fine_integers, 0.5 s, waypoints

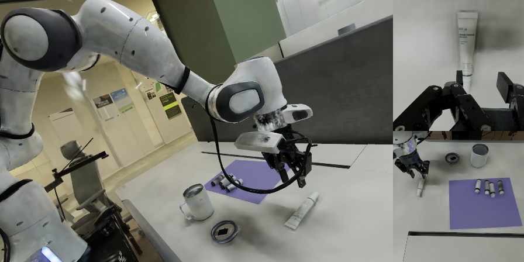R 586 -340 96, 1 1 -100, 9 100 1, 49. Camera 169 -671 429, 49 85 -19, 76 -53 -39
58568,-33966,9625,1404,31274,173,4859

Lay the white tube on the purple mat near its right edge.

58464,-35191,9653,1044,31409,135,4902
